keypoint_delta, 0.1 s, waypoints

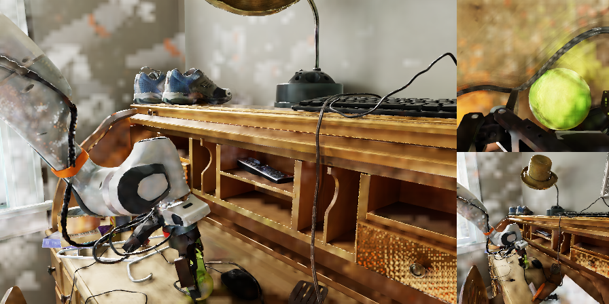R -59 422 632, 28 96 -1, 5 0 100, 83. Camera 453, 0 18 98, 100 -1 0

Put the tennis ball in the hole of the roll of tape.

R498499498504499540499500461
